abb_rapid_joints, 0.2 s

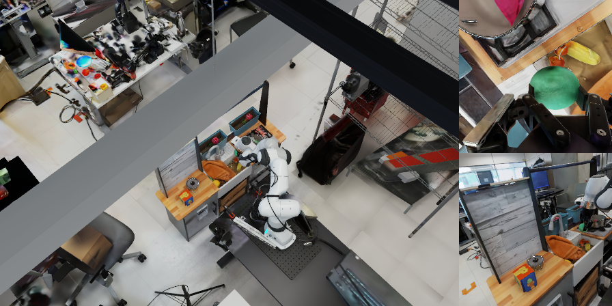R joints -41 62 17 -93 -46 170 -46, 666 -250 238, 31 -7 -95, -77 56 -30, 59. Camera -612 942 3153, 39 -34 -86, -64 -76 1
MoveAbsJ [-40.5,62.4,17.2,-93.1,-46.0,169.7,-45.7], vmax, fine, tool0;
g_MoveTo 59.2;

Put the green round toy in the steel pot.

MoveAbsJ [-48.1,55.2,24.3,-96.7,-39.4,158.6,-49.2], vmax, fine, tool0;
g_MoveTo 19.3;
